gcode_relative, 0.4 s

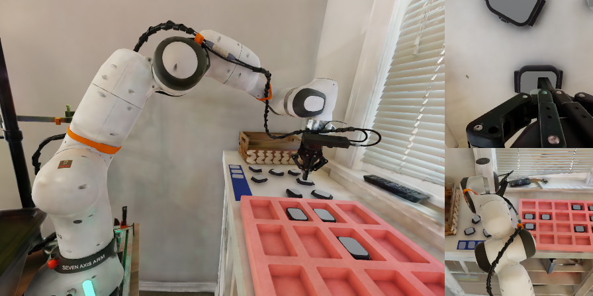R 696 -27 29, -1 0 -100, -83 56 1, 0. Camera 150 -474 286, 39 89 -26, 92 -38 7

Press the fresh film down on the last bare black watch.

G91 G1 X-0.9 Y0.5 Z13.8 A0.2 B0.1 C0.5 S40.1
